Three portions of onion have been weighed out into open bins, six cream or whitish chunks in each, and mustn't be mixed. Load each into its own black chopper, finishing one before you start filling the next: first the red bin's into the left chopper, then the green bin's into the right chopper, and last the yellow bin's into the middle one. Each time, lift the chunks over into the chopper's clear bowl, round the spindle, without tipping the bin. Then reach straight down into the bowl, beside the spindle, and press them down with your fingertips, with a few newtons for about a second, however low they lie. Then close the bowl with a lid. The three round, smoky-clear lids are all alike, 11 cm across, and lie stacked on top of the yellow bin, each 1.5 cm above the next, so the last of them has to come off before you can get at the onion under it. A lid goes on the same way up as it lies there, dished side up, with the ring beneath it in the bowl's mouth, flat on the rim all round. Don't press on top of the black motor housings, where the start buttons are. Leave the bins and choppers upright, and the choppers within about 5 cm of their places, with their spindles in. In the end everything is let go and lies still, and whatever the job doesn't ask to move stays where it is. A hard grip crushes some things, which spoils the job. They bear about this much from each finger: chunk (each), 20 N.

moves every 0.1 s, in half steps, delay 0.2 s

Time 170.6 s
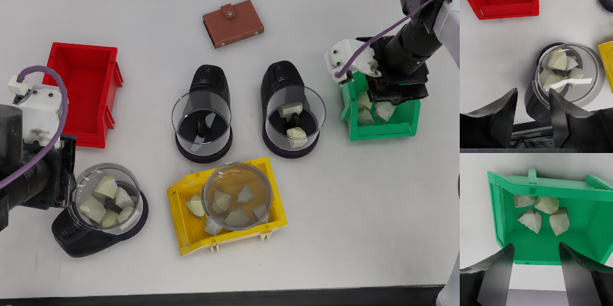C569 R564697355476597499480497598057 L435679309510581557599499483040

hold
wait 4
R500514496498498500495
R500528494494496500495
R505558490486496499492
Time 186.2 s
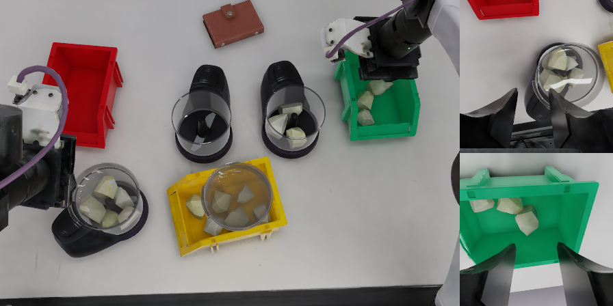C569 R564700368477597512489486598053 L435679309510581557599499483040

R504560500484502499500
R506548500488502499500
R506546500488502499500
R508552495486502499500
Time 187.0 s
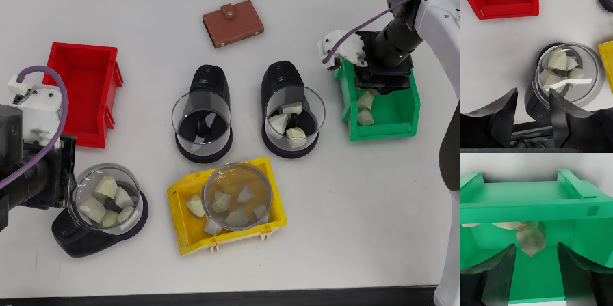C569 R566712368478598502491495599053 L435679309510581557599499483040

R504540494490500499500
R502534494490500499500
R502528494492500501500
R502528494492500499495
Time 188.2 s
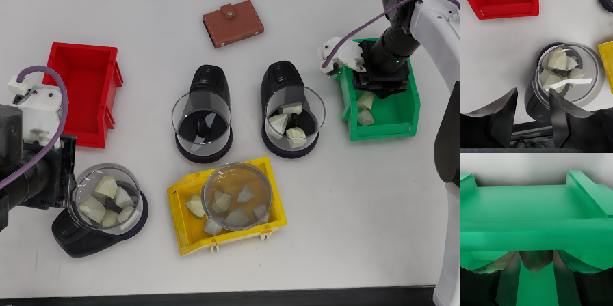C569 R567719368478598498492501600037 L435679309510581557599499483040

R498496496500500500495
R498496496500500500495
R498496496500500500506
R498498496
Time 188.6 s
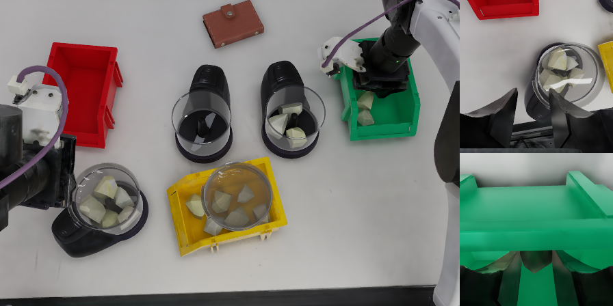C569 R567719368478598498492501600036 L435679309510581557599499483040

R498498496
R498498496
R500496498
R500496498
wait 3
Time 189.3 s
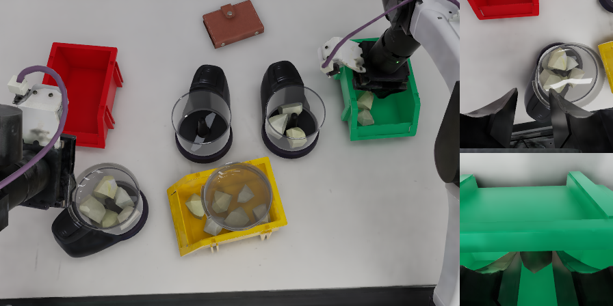C569 R567719367478598498492501600036 L435679309510581557599499483040

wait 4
R496486500502498500500
R492474503504498500500
R488446505512496501500
R486422507518496501500
R485390509524496502500
R486370507526496502500
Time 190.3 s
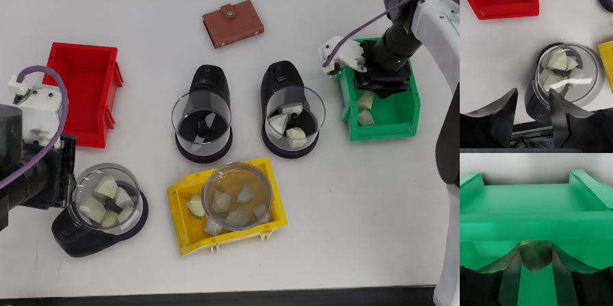C569 R567716367478598498492500600036 L435679309510581557599499483040

R476344496522494503500
R467326486518492505500
R426356459513482511500
R389398425509472517500
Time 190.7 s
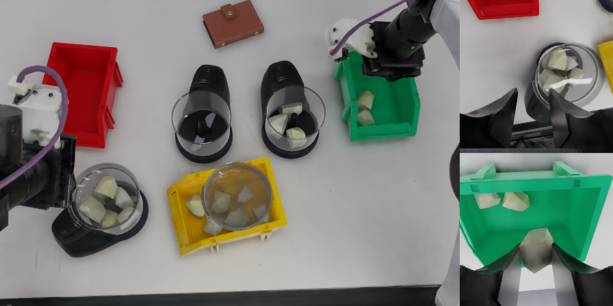C569 R565696366477597508491489599036 L435679309510581557599499483040

R363456395497466520500
R351492392491462521500
R356518410489466521500
R361532423487470521500
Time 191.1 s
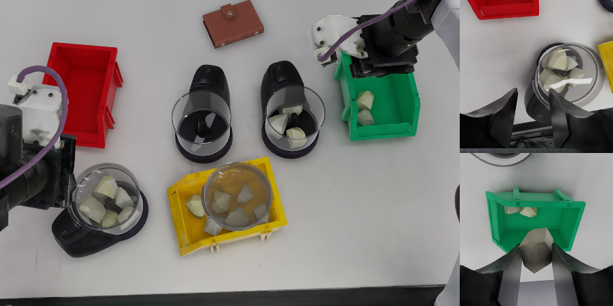C569 R550679354469595509478484596036 L435679309510581557599499483040

R385540448489478517500
R406538468491484515500
R440536494495492512500
R463536510495496508500
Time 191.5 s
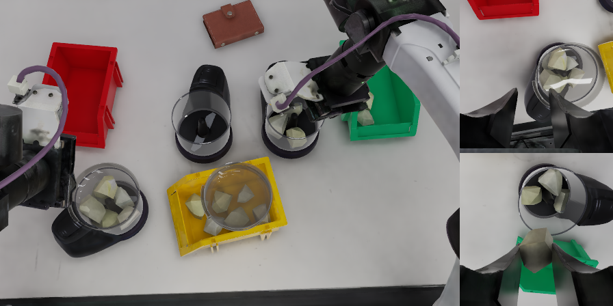C569 R532684338463593493463492593036 L435679309510581557599499483040

R477530517
R481528519
R481528517
R483528519
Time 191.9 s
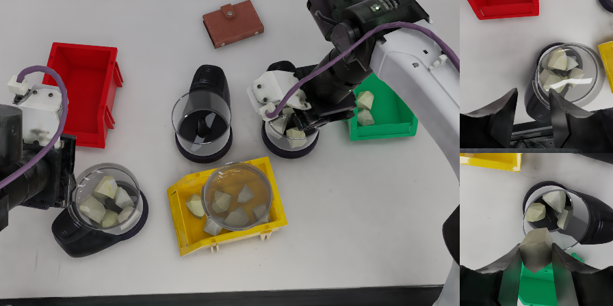C569 R528685336461591490461493592036 L435679309510581557599499483040

R483528519
R483528519
R485524517
R487512513
R491498507
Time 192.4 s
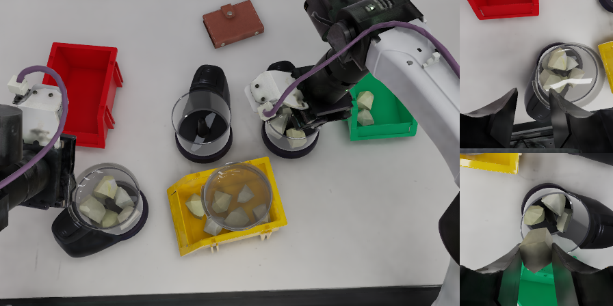C569 R527688337461591489461495592036 L435679309510581557599499483040

R494492504
R496492500
R498492500
R498492500
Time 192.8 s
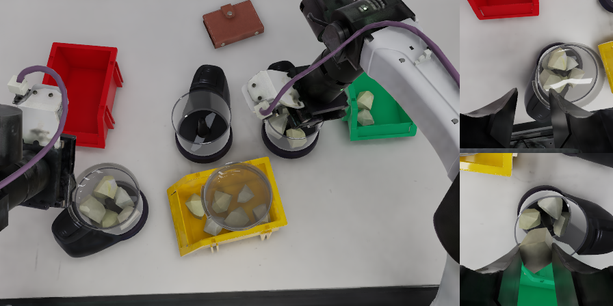C569 R526690339460591489461494592036 L435679309510581557599499483040

R500492500
R500492500
R500492500
R502494500
R502494498
R502496498
